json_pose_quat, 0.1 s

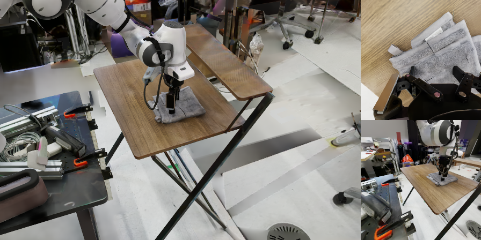R 670 72 14, -1 -2 -100, 49 87 -2, 88. Camera 338 -977 863, 25 73 -64, 95 -32 0
{"arm": {"position": [0.670, 0.072, 0.014], "rotation": [0.002, -0.253, -0.967, 0.012], "gripper": 0.088}}

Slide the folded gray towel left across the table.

{"arm": {"position": [0.654, 0.123, 0.011], "rotation": [0.001, -0.258, -0.966, -0.001]}}
